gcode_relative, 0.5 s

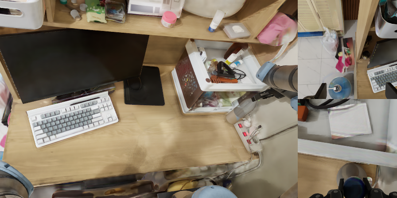R 441 -803 234, 26 5 -97, 17 -98 0, 33. L 373 368 627, 49 2 -87, 2 -100 -1, 88. Camera -7 10 947, 51 -29 -81, -16 -96 24

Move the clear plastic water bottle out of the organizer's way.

T1 G91 G1 X-37.3 Y99.6 Z5.8 A-0.2 B0.3 C2.4 S0.4
